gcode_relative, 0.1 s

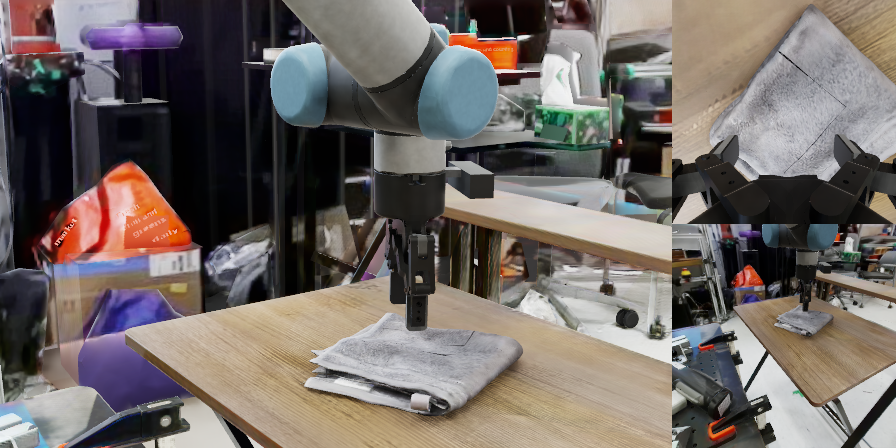R 647 231 57, 0 0 -100, -38 -93 0, 85. Camera 126 -538 362, 48 85 -22, 87 -49 0

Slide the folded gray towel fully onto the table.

G91 G1 X-5.6 Y-2.3 Z15.3 A0.0 B0.0 C0.0 S84.9
